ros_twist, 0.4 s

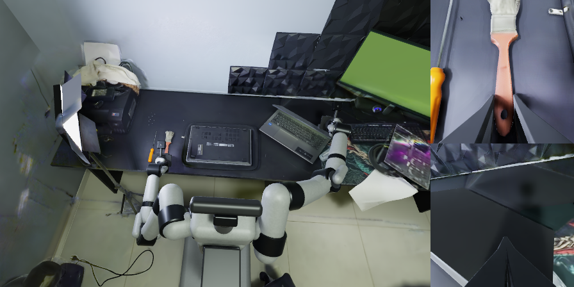R 608 -520 208, 75 -1 -67, -9 -99 -8, 0. L 445 331 13, 70 2 -71, 1 -100 -1, 22. Camera -170 23 1191, 52 2 -85, 6 -100 1

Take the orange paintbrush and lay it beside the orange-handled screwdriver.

right_twist: {linear: {x: 0.000, y: 0.000, z: 0.000}, angular: {x: 0.00, y: 0.00, z: 0.00}}
right_gripper: {position: 0.000}
left_twist: {linear: {x: 0.001, y: 0.001, z: 0.024}, angular: {x: -0.02, y: 0.00, z: 0.01}}
left_gripper: {position: 0.041}
